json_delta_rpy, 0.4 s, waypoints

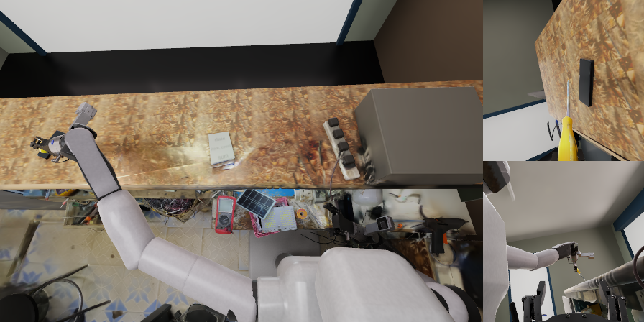R 206 -50 330, 19 76 63, 97 -7 -22, 70. L 402 895 474, 12 89 -44, -20 -42 -89, 25. Camera 133 197 1074, 35 6 -94, 2 -100 -6

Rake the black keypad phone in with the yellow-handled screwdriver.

{"right": {"position": {"x": 0.0, "y": 0.0, "z": 0.1}}, "left": {"position": {"x": 6.2, "y": 7.3, "z": -40.1}, "rotation": {"roll": 1.4, "pitch": -0.9, "yaw": -0.3}, "grip": 0.00}}
